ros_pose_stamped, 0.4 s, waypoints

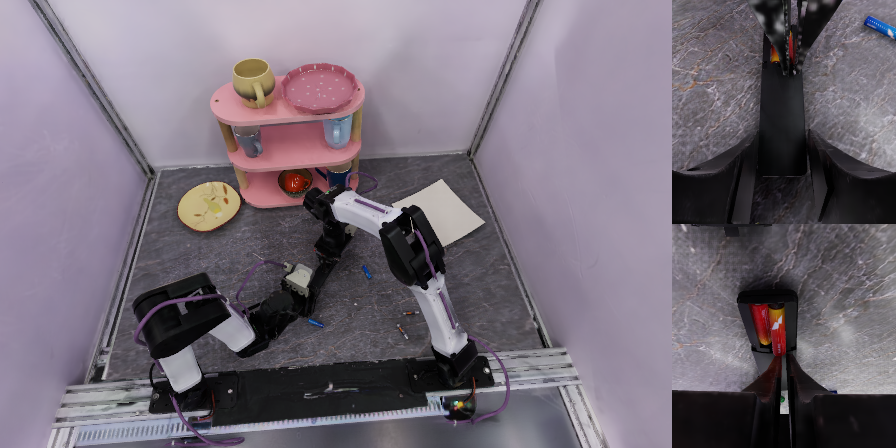R 304 -25 30, -6 3 -100, -58 -81 1, 3. L 244 24 25, 79 -52 -32, -55 -83 0, 38. Camera -176 -25 925, 57 -3 -82, -7 -100 -1
right_pose: {position: {x: 0.3041, y: -0.0253, z: 0.0296}, orientation: {x: -0.952, y: 0.305, z: 0.034, w: 0.004}}
right_gripper: {position: 0.0030}
left_pose: {position: {x: 0.2437, y: 0.0239, z: 0.0249}, orientation: {x: 0.779, y: -0.233, z: 0.556, w: 0.169}}
left_gripper: {position: 0.0377}

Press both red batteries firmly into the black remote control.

right_pose: {position: {x: 0.3033, y: -0.0252, z: 0.0270}, orientation: {x: -0.952, y: 0.306, z: 0.030, w: 0.008}}
right_gripper: {position: 0.0032}
left_pose: {position: {x: 0.2431, y: 0.0234, z: 0.0225}, orientation: {x: 0.786, y: -0.243, z: 0.544, w: 0.164}}
left_gripper: {position: 0.0001}
